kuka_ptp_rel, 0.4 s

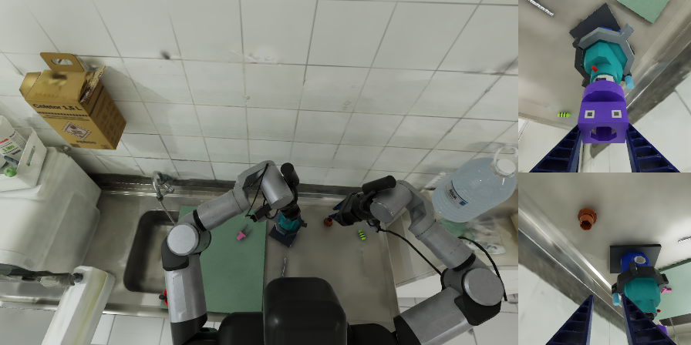R joints -86 -88 61 -104 -111 71 73, 415 -214 203, 19 29 -94, -83 56 0, 33. L joints -111 38 -66 -74 104 85 -90, 424 -61 238, 10 -23 -97, 92 40 0, 46. Camera 58 50 1170, 48 0 -88, -2 -100 -1

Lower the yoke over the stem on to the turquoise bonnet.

R: GRIP(32.5)
L: PTP_REL {A1 0.80, A2 0.20, A3 -0.33, A4 -1.03, A5 -0.47, A6 -0.82, A7 -0.37}
L: GRIP(0.8)
